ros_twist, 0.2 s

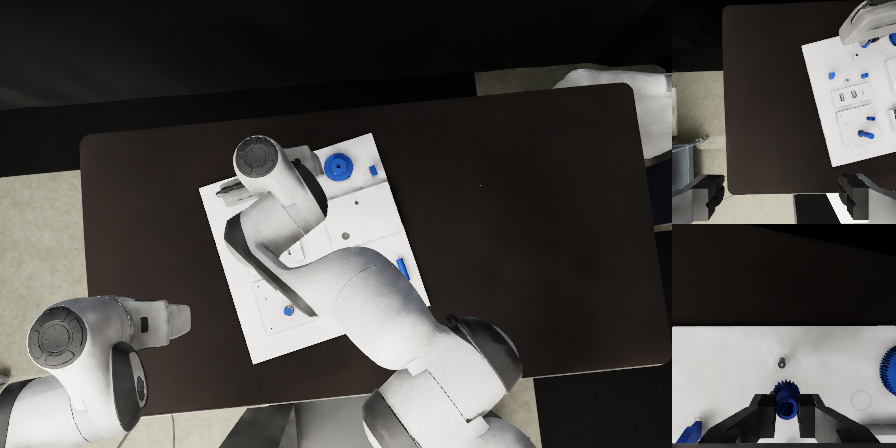R 612 123 65, -1 -1 -100, 22 -98 1, 15. L 380 350 292, 2 1 -100, -3 -100 -2, 78. Camera 402 23 1285, 10 -1 -99, -10 -99 0

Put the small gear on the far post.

right_twist: {linear: {x: -0.001, y: -0.001, z: 0.001}, angular: {x: 0.00, y: 0.00, z: 0.00}}
right_gripper: {position: 0.009}
left_twist: {linear: {x: 0.000, y: 0.000, z: 0.000}, angular: {x: 0.00, y: 0.00, z: 0.00}}
left_gripper: {position: 0.078}
